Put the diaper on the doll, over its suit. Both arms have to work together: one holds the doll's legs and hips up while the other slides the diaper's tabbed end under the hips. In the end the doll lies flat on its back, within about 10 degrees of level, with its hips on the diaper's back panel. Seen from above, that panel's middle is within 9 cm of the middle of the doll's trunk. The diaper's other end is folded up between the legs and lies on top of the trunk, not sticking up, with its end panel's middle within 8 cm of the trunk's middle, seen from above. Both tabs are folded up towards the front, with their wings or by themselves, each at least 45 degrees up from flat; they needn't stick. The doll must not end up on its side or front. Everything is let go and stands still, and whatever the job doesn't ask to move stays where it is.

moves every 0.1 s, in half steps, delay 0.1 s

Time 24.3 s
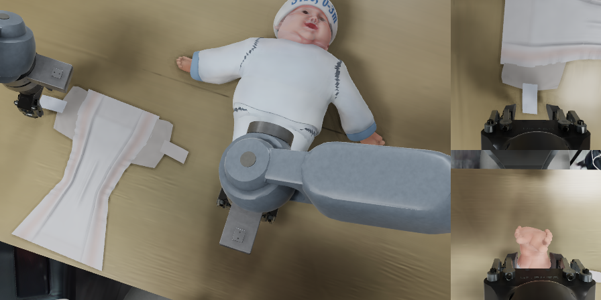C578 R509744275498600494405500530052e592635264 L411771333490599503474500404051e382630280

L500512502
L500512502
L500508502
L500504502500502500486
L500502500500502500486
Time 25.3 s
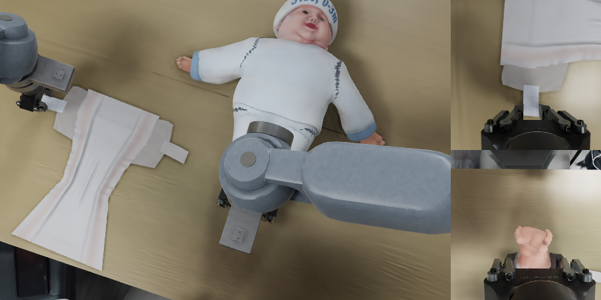C578 R509744275498600494405500530052e592635264 L411773333490599503473500404025e383631281

L498500499500500500488
L498500500500500500489
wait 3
L500496500
L500494500
L531496498
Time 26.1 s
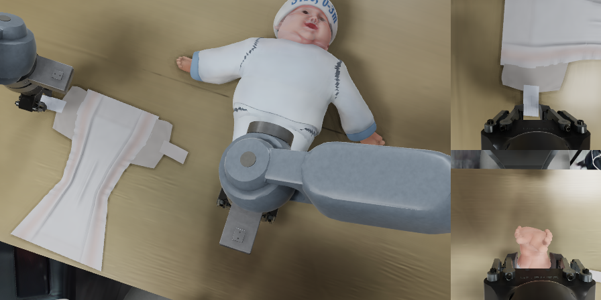C578 R509744275498600494405500530052e592635264 L411772333490599503473500404025e383630282

L561500497
L573500496
L571500494
L573502494
L575500495
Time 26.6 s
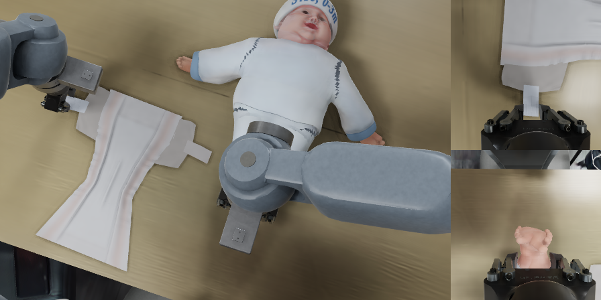C578 R509744275498600494405500530052e592635264 L427772333490599503473500404025e390630288

L571502494
L575502493e555492538
L573502494e559488537
L568500493
L570502490
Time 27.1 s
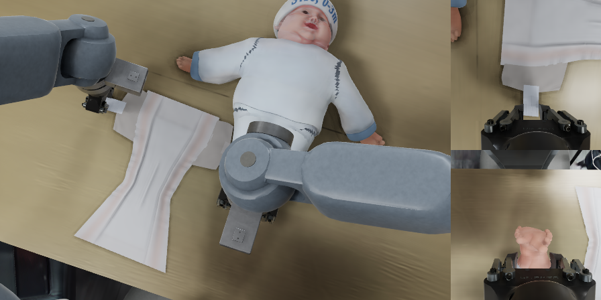C578 R509744275498600494405500530052e592635264 L444772332490599503473500404025e402628296

L572502490
L569502487e565490529
L572502484e573482529
L559500489
L559500487
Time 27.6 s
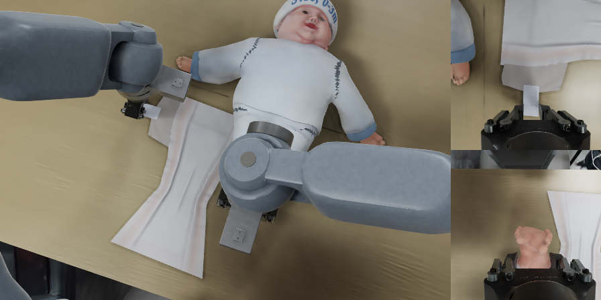C578 R509744275498600494405500530052e592635264 L461772329490599503473500404025e416627302

L567502481e568490518
L564500484e574482516
L558500492
L563500494
L556502494e568490507
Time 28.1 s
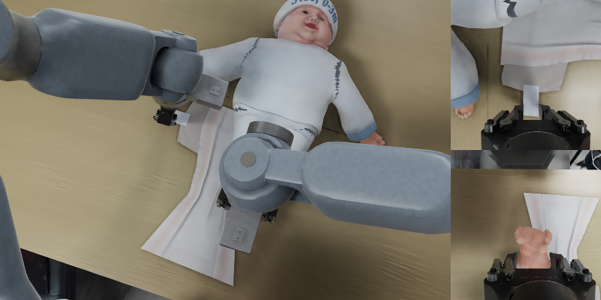C578 R509744275498600494405500530052e592635264 L477772326490599503473500404025e430625305

L547502505e573482504
L540500519
R499524496502500500490 L546498527
R498550492504500499490 L548500527e566496500
R496564484504498499490 L529500517e559488495
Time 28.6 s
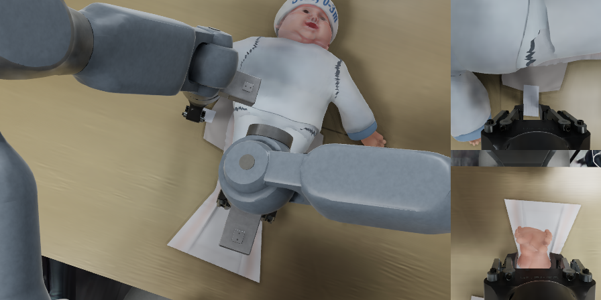C578 R508748275499600497405500530052e591637265 L489772328491600502473499404025e443624306

R496564484 L507498513
R496564484502500500490 L498500507
R496566484501500498490 L501500506
R498558484501500498490e494558508 L501500504e521490495
R498548484e500558502 L501500504e523488494
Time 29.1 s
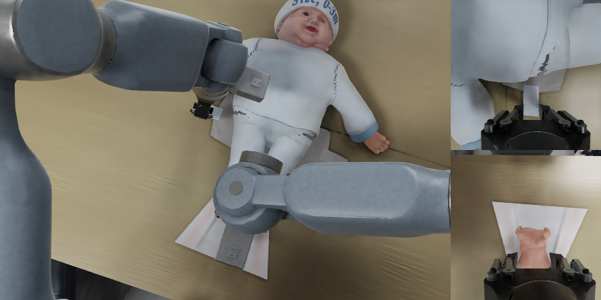C578 R508763274500600501404500530052e588645268 L490772329490600502473499404025e449623306

R497542480500500500490 L501496506
R497542482 L501498504
R499528482 L501498504502498500514
R500512485 L501498504502500501513
R500504492 L500500500500500502510
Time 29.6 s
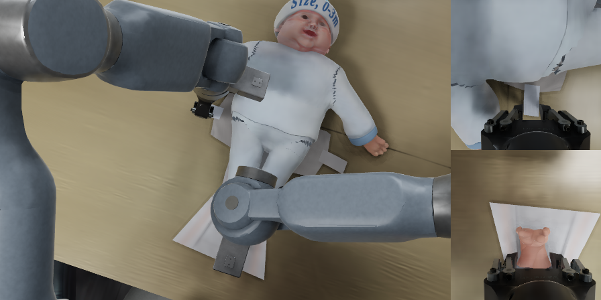C578 R507770272500600502405500530052e587653269 L490771331490599504473501404035e451622305

R500504492 L498504492
R500504492 L497504495
R500504494 L499502494
R500504494 L499502494
R500502494500500500526 L501502496494500485500
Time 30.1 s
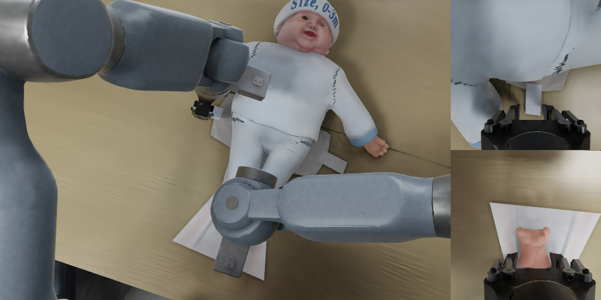C578 R507770271500600502405500530052e587653269 L490772330490599503473501404037e449621305

R499502496500500500526 L501502498490500469500
R500470502500500500526e513496493 L492498502490498468500
R500436516502500500511e522478488 L496496499492500469500
R501442518 L498496500494500477500
R503446526502500501487 L496498501495498479500
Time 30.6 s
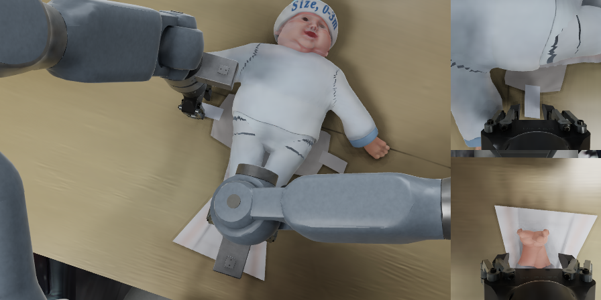C578 R507763271501600501404501529080e589651267 L490772330516599496473500404037e434623305

R508438533500502502486 L502498501494500475500
R508440539504502501490 L494500501493498479500
R512448548502500500466 L494502501493498479500
R514450556500500500469 L499500502494500475500
R515452566502504501478 L497500503494500477500
